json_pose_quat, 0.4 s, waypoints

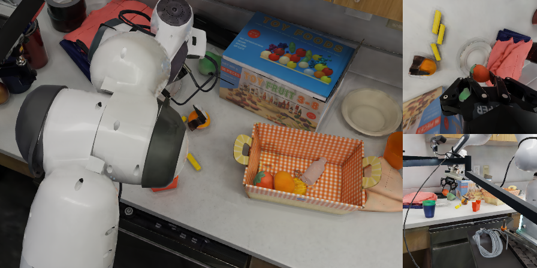R 633 411 103, 19 35 -92, 4 93 37, 49. Camera 66 -216 1060, 42 36 -84, 66 -76 0
{"arm": {"position": [0.633, 0.411, 0.103], "rotation": [0.090, 0.039, 0.978, 0.185], "gripper": 0.049}}

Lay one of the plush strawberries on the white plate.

{"arm": {"position": [0.652, 0.442, 0.065], "rotation": [0.093, 0.045, 0.978, 0.182], "gripper": 0.008}}
